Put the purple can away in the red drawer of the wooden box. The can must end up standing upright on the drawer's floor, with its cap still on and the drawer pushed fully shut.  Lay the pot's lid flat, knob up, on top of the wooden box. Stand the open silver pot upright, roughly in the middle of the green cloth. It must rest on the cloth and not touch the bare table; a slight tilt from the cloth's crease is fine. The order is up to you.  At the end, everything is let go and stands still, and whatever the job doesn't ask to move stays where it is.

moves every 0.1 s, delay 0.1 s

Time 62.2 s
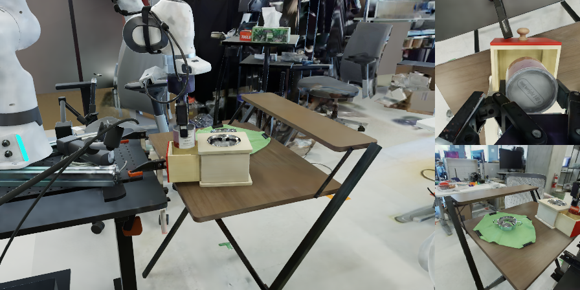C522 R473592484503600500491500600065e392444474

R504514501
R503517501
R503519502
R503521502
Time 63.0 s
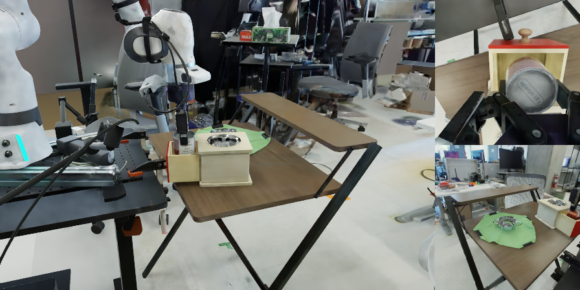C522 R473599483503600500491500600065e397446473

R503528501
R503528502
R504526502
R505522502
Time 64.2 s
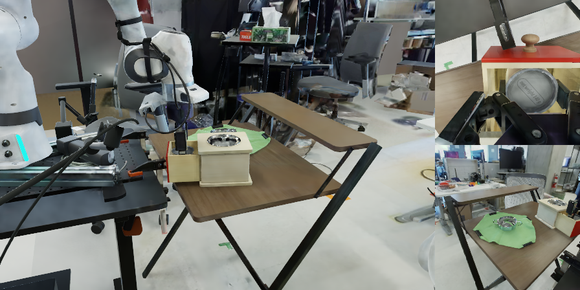C522 R472611484503600500491500600065e408452473

R507509501
R507508501
R506507501
R504505501
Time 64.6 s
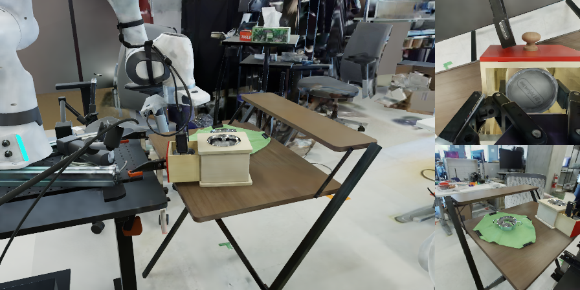C522 R473613484503600500491500600065e410454473

R502503500
hold
hold
hold
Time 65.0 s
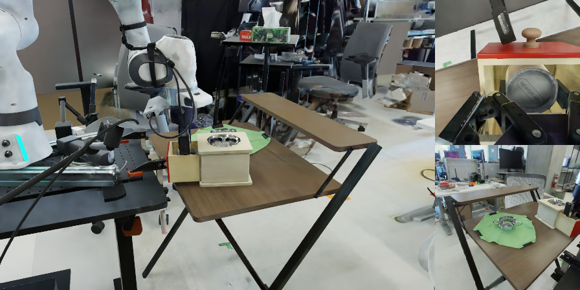C522 R474614484503600500491500600065e411455473

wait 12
R498500499500500500514
R498500499500500500507
R498500499500500500507
R499500500
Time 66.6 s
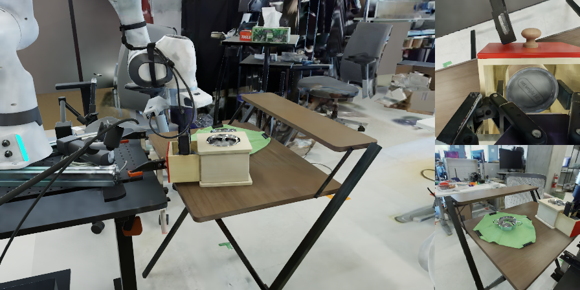C522 R474614484503600500491500600072e411455473

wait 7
R498491500
R497482500
R495466500
R493451500
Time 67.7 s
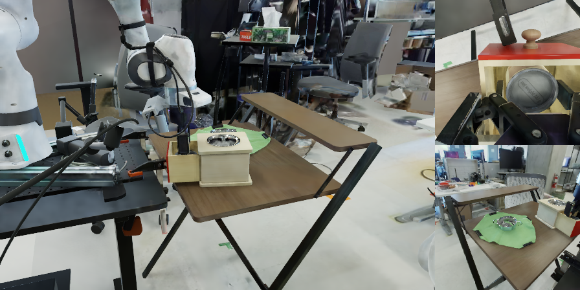C522 R473613483503600500491500600072e409453473

R480450500500500499500
R467456499
R461467499500499498500
R454479498501498498460
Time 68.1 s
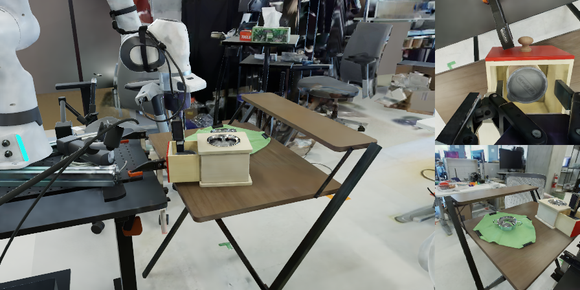C522 R469603483504600500493501600072e399447473

R453486498501498497460
R458490498501498496460
R465503498501498496460
R471513498501499496460
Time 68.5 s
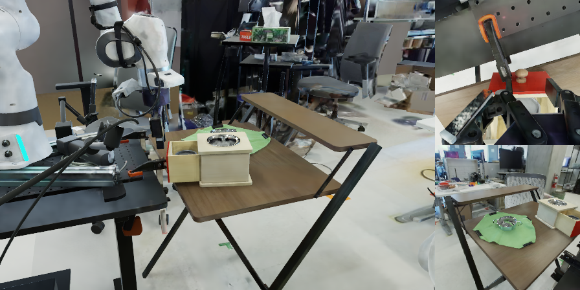C522 R453601483505600500492501600041e390443473

R483526498501499495460
R494535499501500496469
R507537502501501497478
R518536504501501498488
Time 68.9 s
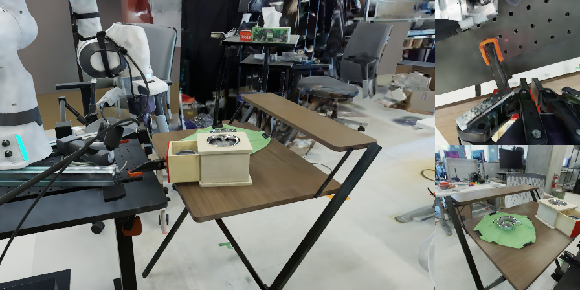C522 R447607482508600500491500600008e393445473

R531526505
R540517505
R549510504
R553505505
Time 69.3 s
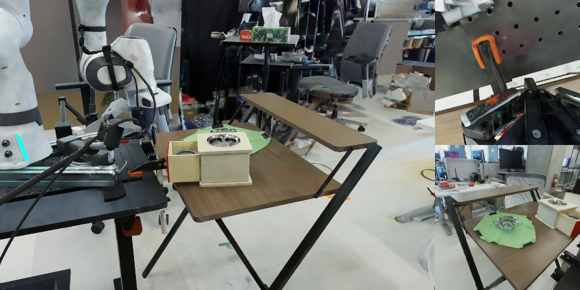C522 R453614483510600501491500600000e404450475

R542504504
R540503503
R536503503
R535503504
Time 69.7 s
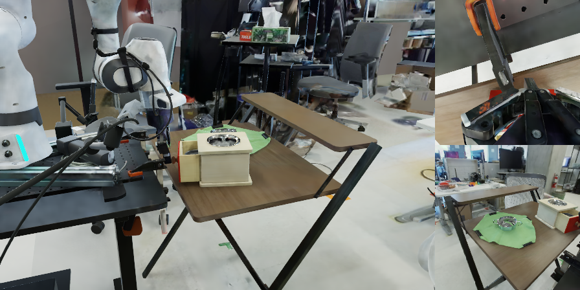C522 R461615483510599501492500600000e408452474

R534502503
R530502503
R527502503
R523501503
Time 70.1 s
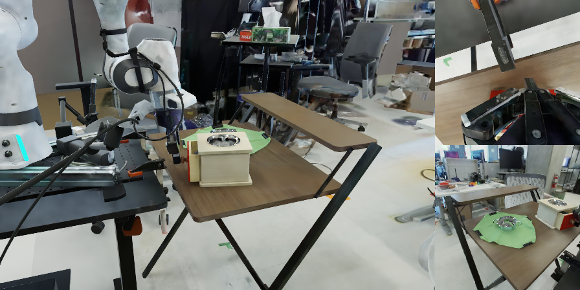C522 R468615483511599501492500600000e410454472

R521501503
R521501503
R521501503
R520501503
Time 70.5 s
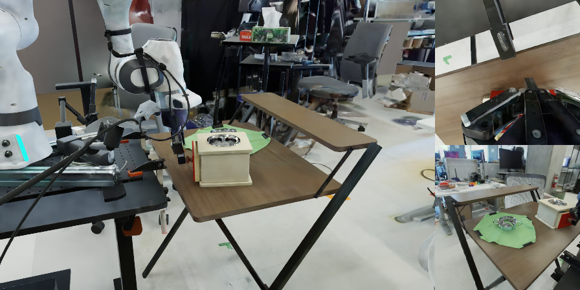C522 R471615484511599501492500600000e411455472

R517500503
R514500502
R511500502
R510500502
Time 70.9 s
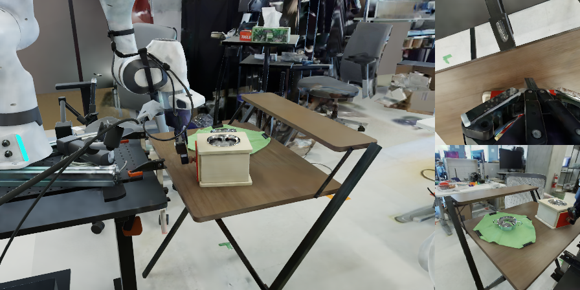C522 R473615484511599501492500600000e412456472

R510500502
R510500502
R509500502
R507500501
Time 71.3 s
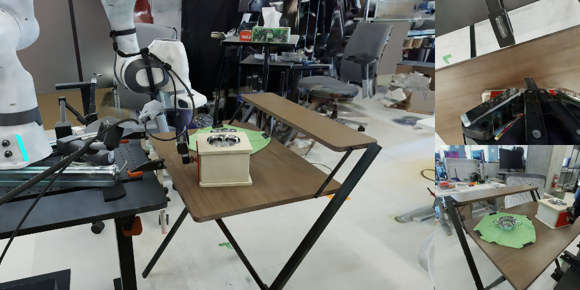C522 R475615484510599501492500600000e413456472

R503501500
R501501500
hold
hold
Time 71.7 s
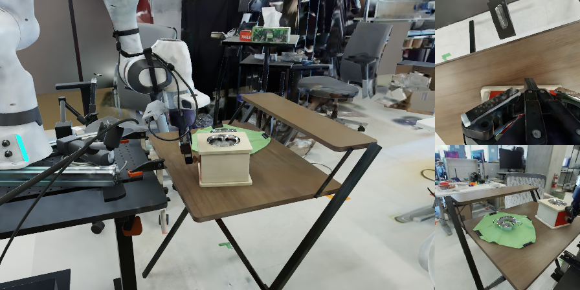C522 R476616484510599501492500600000e413456471

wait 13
R493493499
R487486498
R486469498500500501540
R488453498500500501540
R504439498499499502540
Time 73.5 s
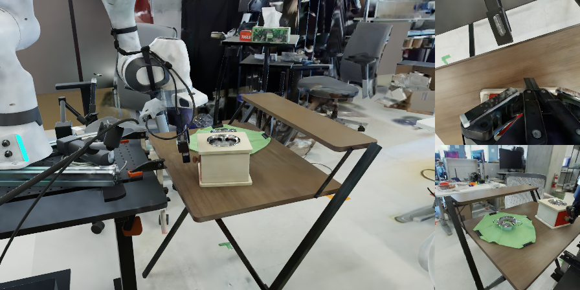C522 R474613485509600501492499600007e410454471

R518432497498499502540
R532447498498499502535
R542465500499499501527
R548483502499500502518
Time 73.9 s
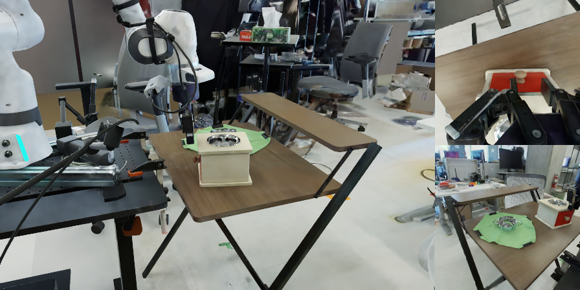C522 R479597485507600500492500600043e399447470

R536496502500500502509
R540503504
R544506505501500503500
R552506506
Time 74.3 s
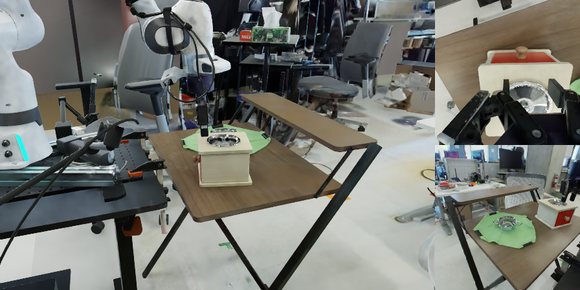C522 R489592485506600500492500600057e401449470

R543506505
R546506505500499502500
R548507504
R554506504498499503500
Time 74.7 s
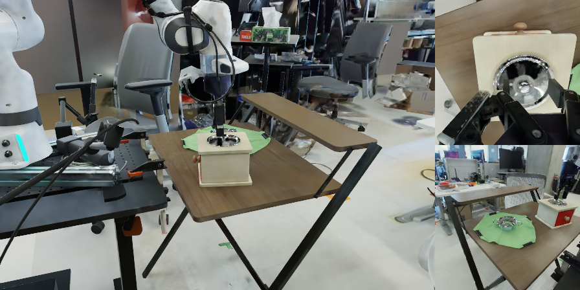C522 R500593487504600501493499600057e408453469

R544506502498499502500
R547507501498499502500
R549507500498499502500
R553507500497499502500
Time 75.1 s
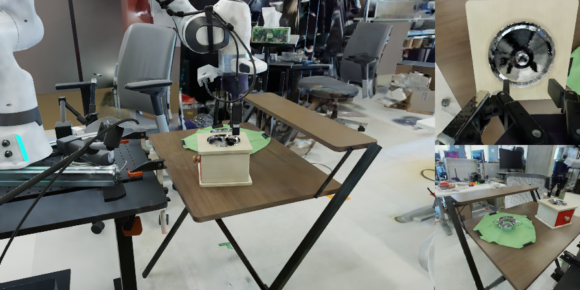C522 R511592488502600502493498600057e416459468

R555513500497499502500
R555521500497499501500
R540531499497499501500
R526538496
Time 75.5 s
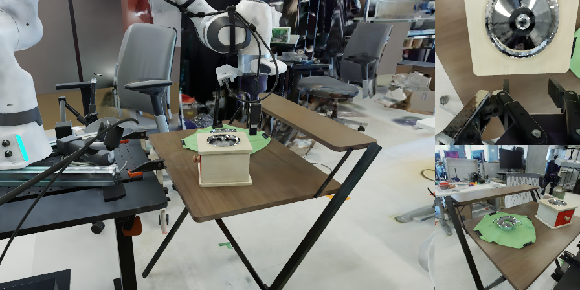C522 R523594489500600502493498600057e423466468

R515533495497499500500
R504524494497499500500
R499514493497499498500
R501507494497499497500e500500507
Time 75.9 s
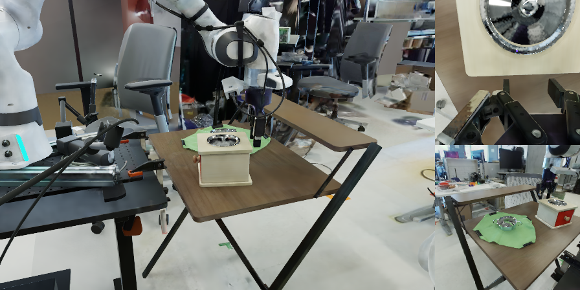C522 R525602489497600502493498600057e428472468

R497504493497499497500e497495507
R494503493497499497500
R491501494498499498500
R491499494
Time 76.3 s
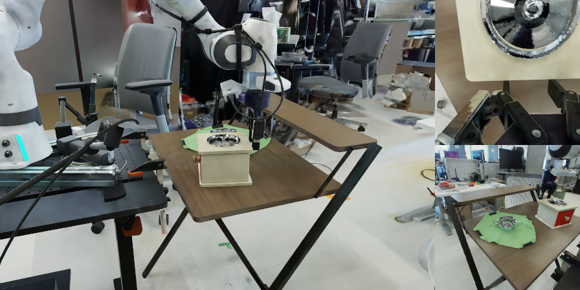C522 R523604489498600501492499600057e428472469

R491497494
R490497494
R488498494
R488498494
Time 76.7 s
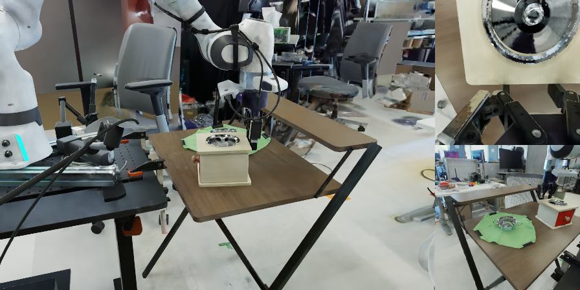C522 R522604489498600501492499600057e427471469

R491498494
R493498495
R495499495
R496499495
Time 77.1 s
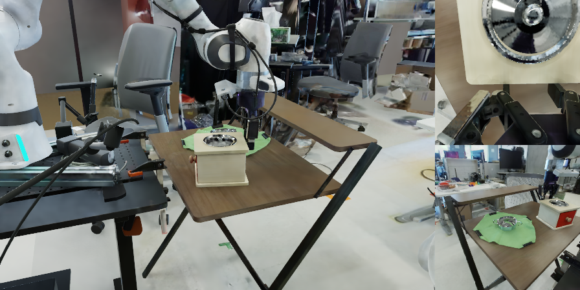C522 R520604489498600501491499600057e427470469

R497499495
R497499495
R497499495
R498499497
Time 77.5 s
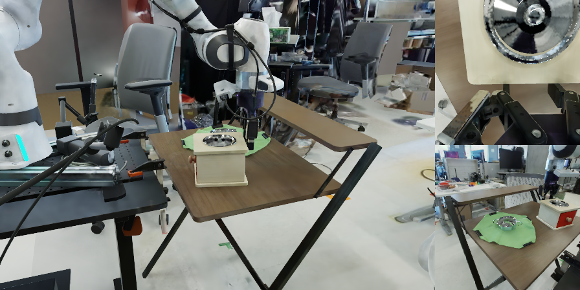C522 R520604488499600500492500600057e426469469

hold
hold
hold
hold
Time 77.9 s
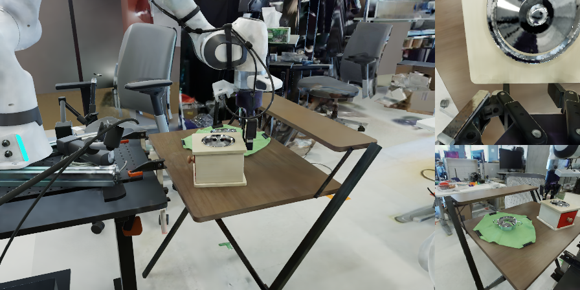C522 R519604487499600500492500600057e425468470

hold
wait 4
R503493501500501500532
R506486501500501500532
R506472500500501500530
